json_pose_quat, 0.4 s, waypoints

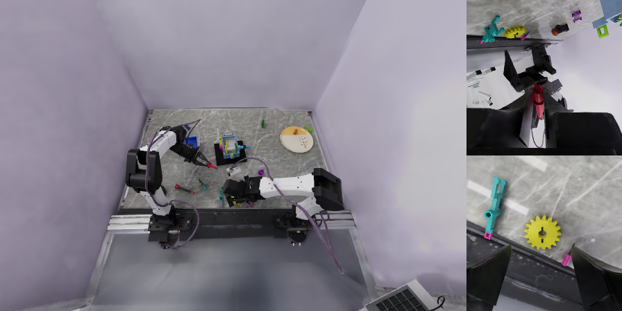R 108 -24 64, 43 22 -87, 43 -90 -1, 86. L 240 125 158, -19 -74 -64, 80 -50 34, 13. Camera -196 22 937, 53 -3 -85, -2 -100 2
{"right": {"position": [0.108, -0.024, 0.064], "rotation": [0.062, -0.944, -0.214, -0.244], "gripper": 0.086}, "left": {"position": [0.240, 0.125, 0.158], "rotation": [0.328, 0.824, 0.378, -0.266], "gripper": 0.013}}

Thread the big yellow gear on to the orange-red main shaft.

{"right": {"position": [0.110, -0.024, 0.056], "rotation": [0.060, -0.944, -0.214, -0.244]}, "left": {"position": [0.240, 0.126, 0.158], "rotation": [0.326, 0.823, 0.380, -0.269], "gripper": 0.000}}
